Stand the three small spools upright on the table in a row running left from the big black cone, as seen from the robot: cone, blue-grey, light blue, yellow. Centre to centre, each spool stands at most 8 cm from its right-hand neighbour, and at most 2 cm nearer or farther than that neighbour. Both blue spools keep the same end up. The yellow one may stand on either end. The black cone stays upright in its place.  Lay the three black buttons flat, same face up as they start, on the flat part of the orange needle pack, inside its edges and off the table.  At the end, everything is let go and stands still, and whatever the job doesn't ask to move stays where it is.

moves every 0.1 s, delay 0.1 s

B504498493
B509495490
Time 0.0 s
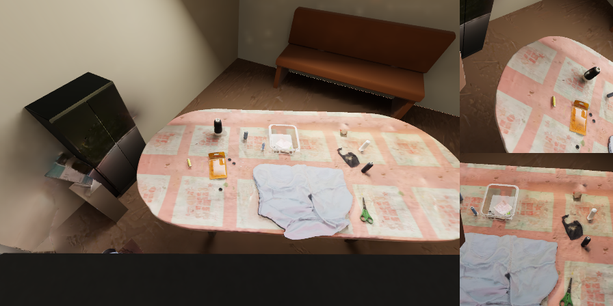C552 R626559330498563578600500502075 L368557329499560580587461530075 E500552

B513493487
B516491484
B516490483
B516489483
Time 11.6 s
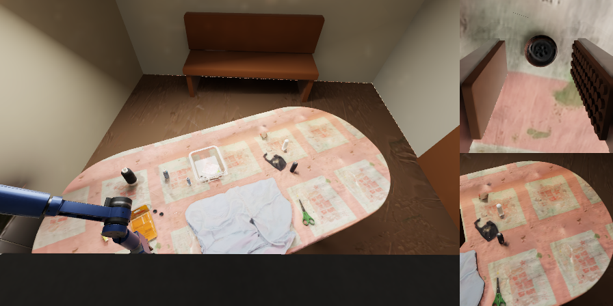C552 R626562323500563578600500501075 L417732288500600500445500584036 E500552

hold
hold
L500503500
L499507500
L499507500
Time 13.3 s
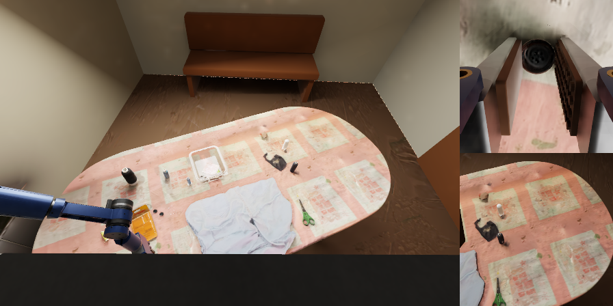C552 R626562323500563578600500501075 L418734287500600499445501584018 E500552

L500500500500500500506
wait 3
L500493501
L499486501
L496486508
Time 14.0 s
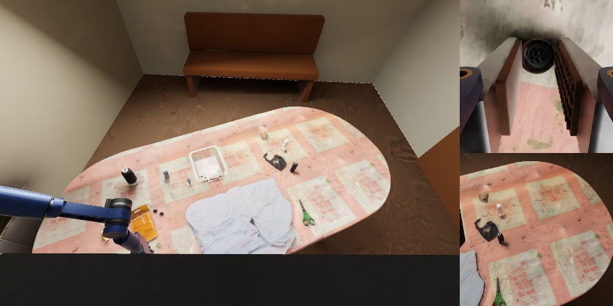C552 R626562323500563578600500501075 L417732288500600500446500584018 E500552

L493488516
L486493530
L480498541
L479500541
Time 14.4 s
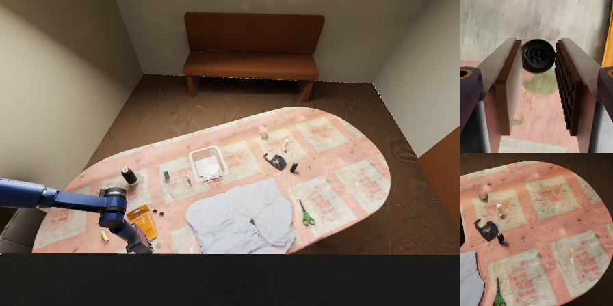C552 R626562323500563578600500501075 L412729298500600499446501584018 E500552

L483500536
L489504524
L493507514
L497508506
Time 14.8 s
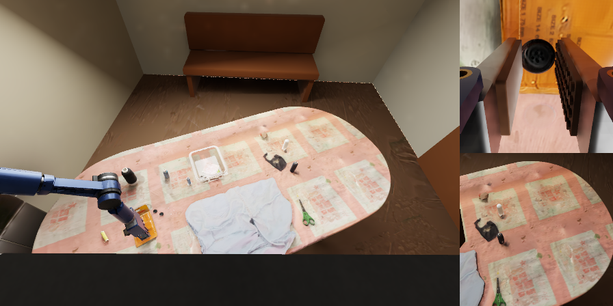C552 R626562323500563578600500501075 L407730310500600500446500584018 E500552

L499508502
L500505500
hold
hold
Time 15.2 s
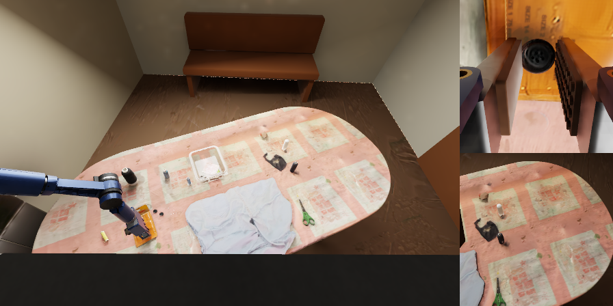C552 R626562323500563578600500501075 L407732310500600500445500584018 E500552

hold
L500500500500500501514
L500500499500500501512
L501495500500501500517
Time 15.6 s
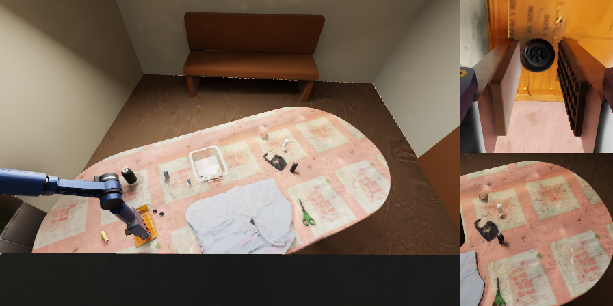C552 R626562323500563578600500501075 L407732310499600500445500584028 E500552

L500490502500501500509
L504491510500505500506
L507494518500509500500
L512497529501514500500
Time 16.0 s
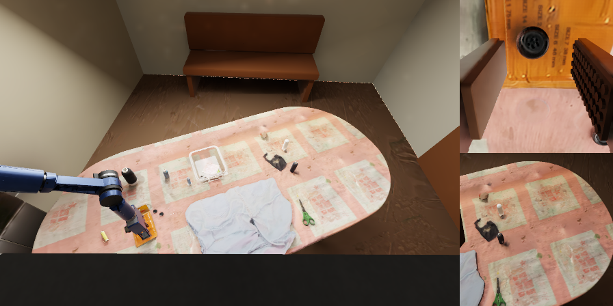C552 R626562323500563578600500501075 L408729314500600499452500588037 E500552

L516499537501518500500
L517500535500517500500
L515500532500515501500
L511503524500512501500
